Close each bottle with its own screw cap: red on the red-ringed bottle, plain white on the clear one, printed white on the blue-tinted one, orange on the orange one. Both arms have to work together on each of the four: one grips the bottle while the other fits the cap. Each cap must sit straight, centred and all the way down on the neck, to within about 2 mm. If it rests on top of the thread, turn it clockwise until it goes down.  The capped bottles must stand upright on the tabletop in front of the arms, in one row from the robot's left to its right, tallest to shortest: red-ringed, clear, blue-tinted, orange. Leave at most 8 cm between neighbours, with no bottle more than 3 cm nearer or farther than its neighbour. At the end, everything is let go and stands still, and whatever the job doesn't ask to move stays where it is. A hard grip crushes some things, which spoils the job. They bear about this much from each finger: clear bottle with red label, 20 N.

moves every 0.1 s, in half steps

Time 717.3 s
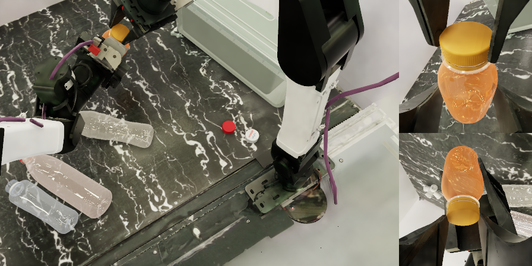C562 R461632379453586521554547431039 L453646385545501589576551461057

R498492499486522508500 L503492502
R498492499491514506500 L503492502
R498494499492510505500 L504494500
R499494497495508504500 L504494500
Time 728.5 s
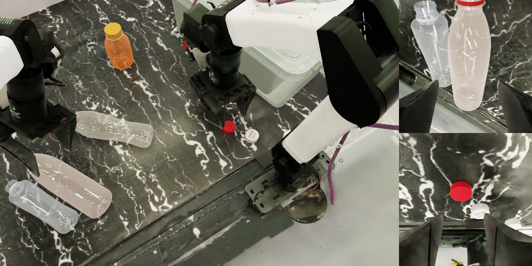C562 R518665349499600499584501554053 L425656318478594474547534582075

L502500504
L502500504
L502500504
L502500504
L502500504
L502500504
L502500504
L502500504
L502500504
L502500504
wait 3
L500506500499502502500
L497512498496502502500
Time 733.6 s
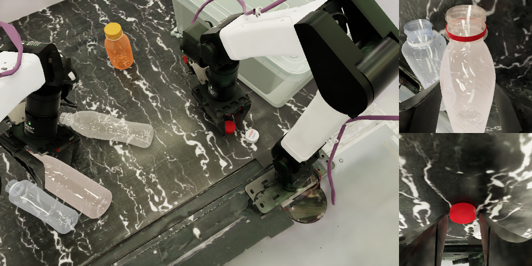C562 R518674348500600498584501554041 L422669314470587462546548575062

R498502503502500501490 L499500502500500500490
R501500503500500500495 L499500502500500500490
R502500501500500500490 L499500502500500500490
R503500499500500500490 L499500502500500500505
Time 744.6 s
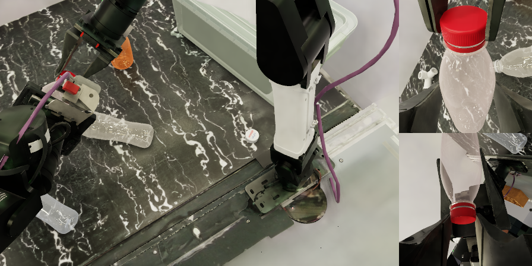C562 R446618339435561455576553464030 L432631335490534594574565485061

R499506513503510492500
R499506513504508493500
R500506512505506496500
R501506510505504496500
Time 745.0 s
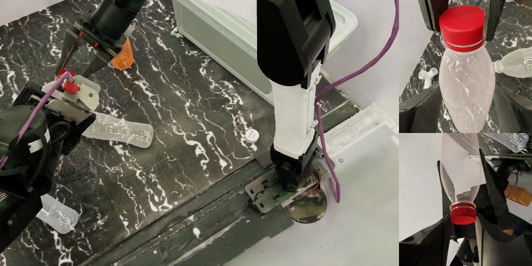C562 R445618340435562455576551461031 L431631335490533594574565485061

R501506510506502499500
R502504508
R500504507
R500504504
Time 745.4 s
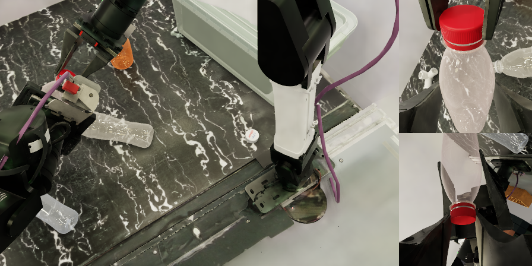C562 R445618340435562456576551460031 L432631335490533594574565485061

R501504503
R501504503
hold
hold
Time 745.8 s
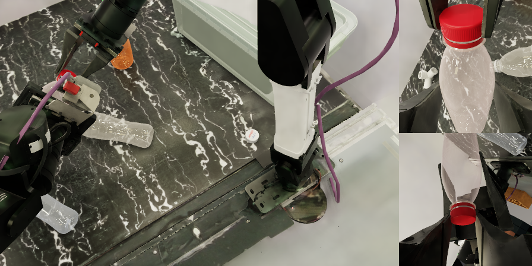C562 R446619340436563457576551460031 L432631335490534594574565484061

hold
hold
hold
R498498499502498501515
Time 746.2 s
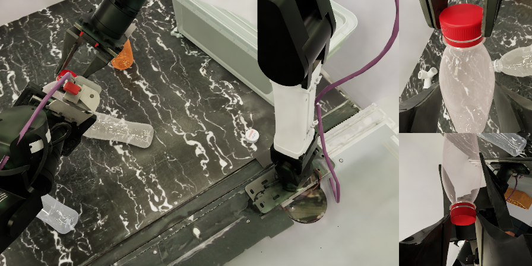C562 R446619341436564458576551460031 L432632335490534594574565484061

R498498499501498503515
R499496497499498502512
R500490493494496506500 L475516494495492504500
R500488488492496505500 L464530490489488507500
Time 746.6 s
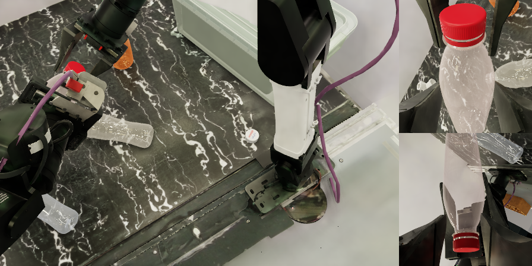C562 R445620342436566461577551462044 L437627336497529596575564483061

R500488488492496505500 L467534489488490509500
R500490488493496503500 L471534489489490507500
R501490491493496503500 L481532488489494507500
R508486498494498501500 L487530490490496505500
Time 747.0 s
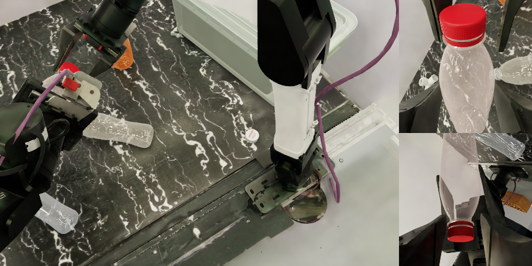C562 R445619341436565459576552462044 L434628336494531595575564484061

R514482504 L492526490492498505500
R533466518 L494520494493498503500
R554450531 L498510496
R587462538511492493500 L485502505503498495500
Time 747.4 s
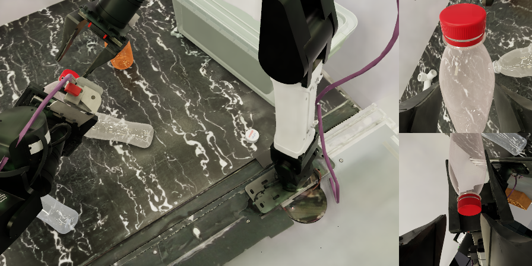C562 R449614345434563459575554462044 L432631335492534594574565483061

R614484533525484487500 L472500511507500488500
R640538509544466475500 L441500522515500476500
R656582491559452466500 L423492532522502464500
R671602479566438461500 L417480543531506453500
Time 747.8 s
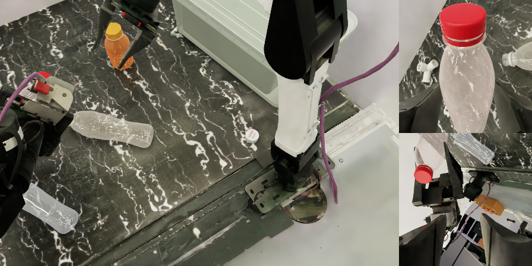C562 R465618349443574464582554482044 L418635336487534593579560489061

R684610477569430458500 L421470548537510448500
R688608485562422456500 L430470553541514445500
R692610494559418454500 L435476556540518447500
R691610499551416452500 L437480555540518447500
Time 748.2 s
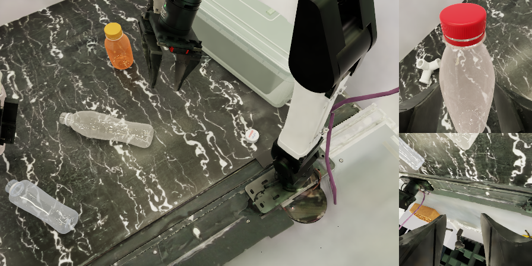C562 R487633346468590470588540526044 L399636341488524596591541501061

R691610499545412450500 L436474554542518448500
R690606498538412450500 L438466554542518451500
R688602501532410452500 L437456555546518453500
R684596503524410454500 L445448555546518460500
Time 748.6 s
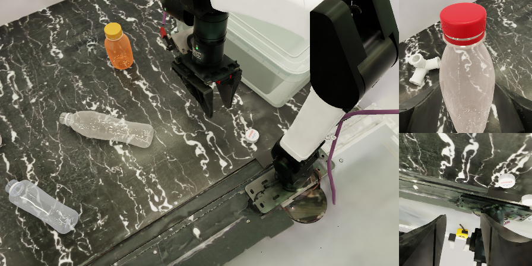C562 R509647343494597475578520560044 L385641345490518598598520506061

R683592505520408453500 L450448554544516466500
R682582502512408454500 L474462542536516476500
R681574500508408453500 L490474536529516483500
R658554504505426461500 L505482526521514492500
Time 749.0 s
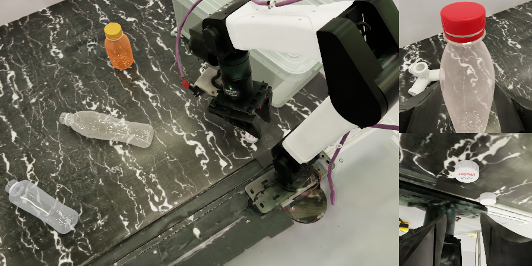C562 R536663340522596482545507589044 L375641349492504600600504508061

R637540507505444470500 L509490520517512496500
R599522512505464477500 L514492516511512497500
R575512511506476483500 L513494513508510498500
R550502507503484483500 L514494511506510499500
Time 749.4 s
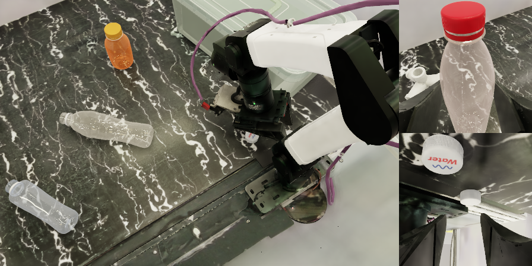C562 R547668340529595488531503595044 L376641351494500600600503506061

R538498503502488485500 L513494510504510498500
R533494499501492484500 L513494510504510498500
R532494494501494484500 L513494510504508498500
R533494492499496483500 L511494509504508498500
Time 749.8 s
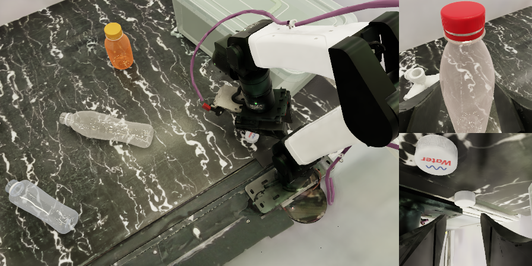C562 R548668342529595490528502596044 L376641351495500600600503505061

R531494491498498485500 L508494510504506498500
R529494492500498486500 L505494508503506499500
R521492492499500490500 L503494507
R517494492498500492500 L502494504
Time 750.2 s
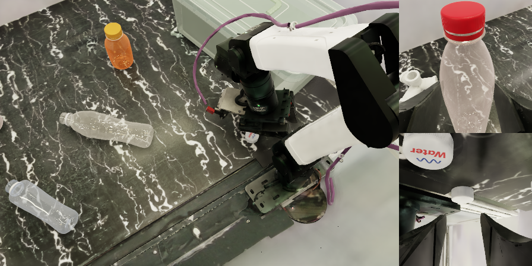C562 R551668341534594491527500596044 L377641352498499600600502502061

R510494492 L501494503
R506498494 L499494502
R500498496 L496494500
R499500497 L496496500
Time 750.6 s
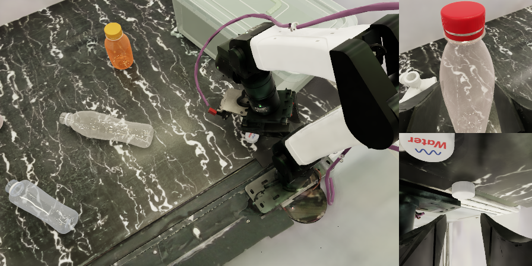C562 R552667341536593490527500596044 L377640352498499600600502502061

L497496501
L500498500
L498498499
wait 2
L500498500500498500526
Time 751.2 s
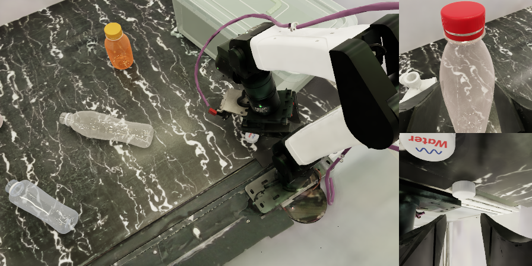C562 R552667341536593490527500596044 L377640352498498600600502502063

L500500500500498500526
L500498500500498500521
hold
hold
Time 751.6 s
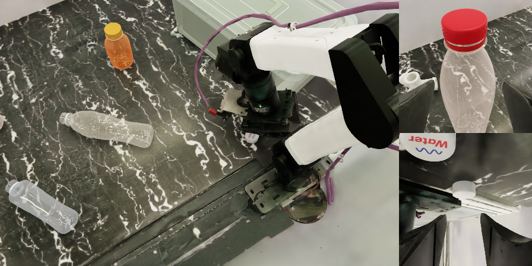C562 R552667341536593490527501596044 L377640352498498600600502502086

hold
hold
hold
hold
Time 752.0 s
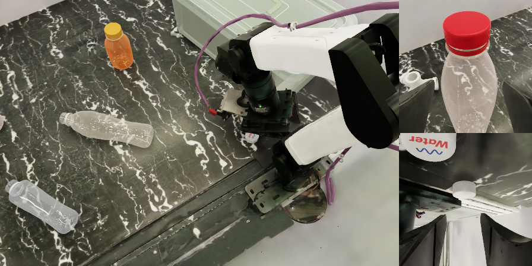C562 R552667341536593489527501596044 L377640352498498600600502502086

L500490488
L502482478
L505462451
L511446429498500499500
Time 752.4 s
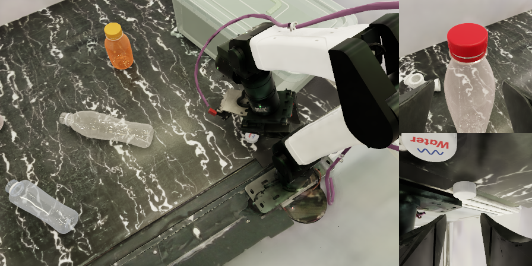C562 R552667340536593489527501596044 L377637351497498600600502503086

L534464415483490485500
L562484419470482472500
L589528433454470457500
L601570443438460445500
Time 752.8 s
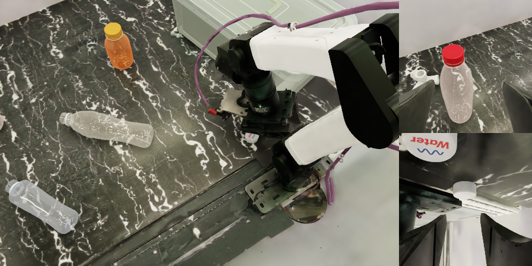C562 R552667340536593489527501596044 L386622338490501599599496510086

L597606447426450437500
L584622444416442434500
L576604450417436437500
L575586455421432442500
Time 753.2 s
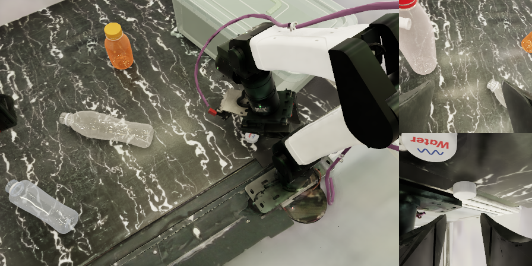C562 R552667340536593489527501596044 L403631335479533592593477529086

L578580466421428442500
L581592472418428442500
L583596483414428442500
L587592488414428445500
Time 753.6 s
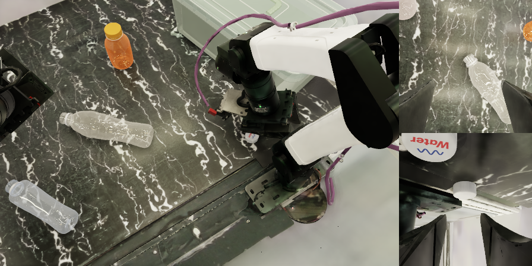C562 R552667340536593489527501596044 L420637338472571565570468564086

L586580497418430447500
L587574500421434449500
L584568493425442451500
L585562489426446452500
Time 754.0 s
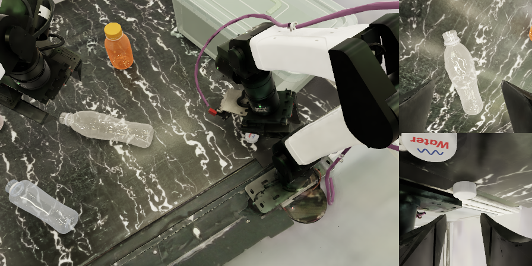C562 R552667340536593489527501596044 L431643347477590538544475586086

L574574475435458460500
L565586467441466466500
L544582452453478478500
L529564457466486486500
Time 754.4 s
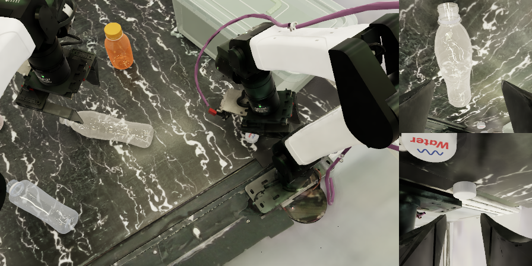C562 R552667340536593489527501596044 L440652349489598514525489596086

L519540465478492493500
L513528468483496497500
L512524470483498497500
L509524470483498497500
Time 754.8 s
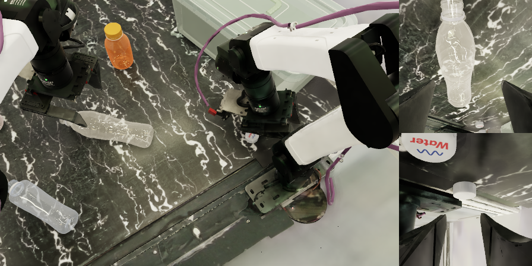C562 R552667341536593489527501596044 L441654348491599511522491597086

L511522471485500498500
L508522472484500499500
L507522474486500500500
L505518480488500500500
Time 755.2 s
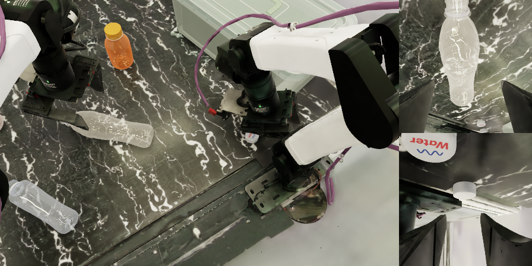C562 R552667341536593489527501596044 L442655347492599509521493597086

L502516485491500499500
L500512493493500500500
L498508499
L497506501
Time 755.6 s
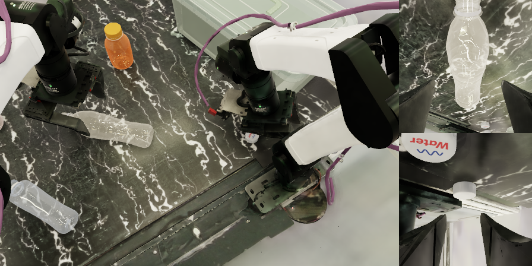C562 R552667341536593489527501596044 L442658344492600503521499598086

L499496506
L499488509507500500500
L499486509507500500500
L499486509507500500500
L499488509507500500500
L499488509506500499500
L499488509
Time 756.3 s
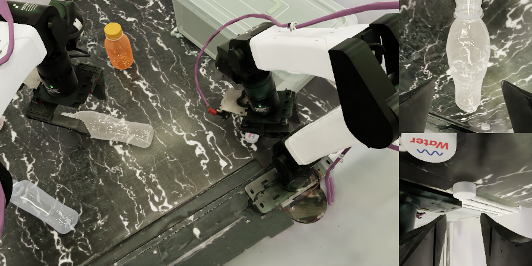C562 R552667341536593489527501596044 L442658344492600502521499598086

L499488506
L498490503
L499492502
L500492500
L500492500
L500494500
L500494500
L500494500
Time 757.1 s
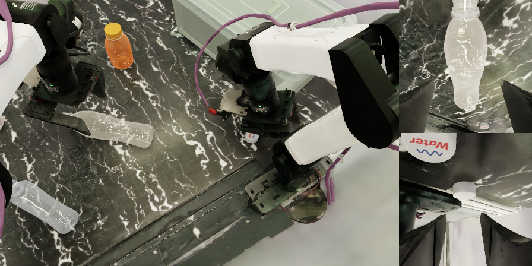C562 R552667341536593489527501596044 L442658345492600504521498598086

L500494500
hold
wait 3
R499506502 L499512497
R499512502 L499522494500502500500
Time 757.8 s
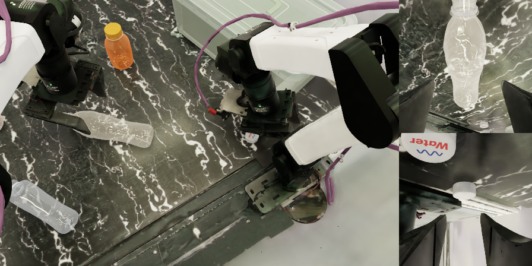C562 R552667341536593489527501596044 L443657345492600505521497598086

R498526503 L499546494
R499538502 L498572492
R501544498 L498582496
R505546492 L497582501
